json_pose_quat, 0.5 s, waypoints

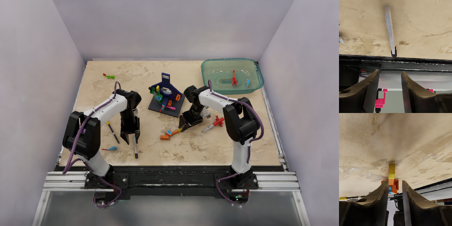R 263 -59 37, -21 22 -95, -86 -51 7, 24. L 174 189 82, -29 -4 -96, 13 -99 0, 36. Camera -155 12 954, 48 0 -87, 0 -100 0
{"right": {"position": [0.263, -0.059, 0.037], "rotation": [0.046, -0.856, 0.493, 0.148], "gripper": 0.024}, "left": {"position": [0.174, 0.189, 0.082], "rotation": [0.009, 0.987, 0.065, -0.146], "gripper": 0.036}}

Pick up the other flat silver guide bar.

{"left": {"position": [0.167, 0.187, 0.069], "rotation": [0.014, 0.984, 0.101, -0.144]}}
